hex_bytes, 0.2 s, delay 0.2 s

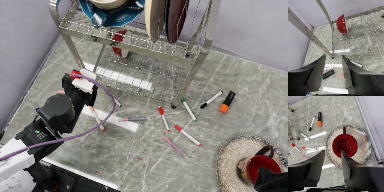R 354 549 -31, 41 53 75, 81 16 -56, 49. L -186 563 261, 22 23 95, 91 30 -29, 48. Camera 760, 0 94 34, 100 0 0

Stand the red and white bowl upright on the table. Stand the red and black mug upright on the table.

7948668467DF7537D87487F98D38FA8C27B39A075E
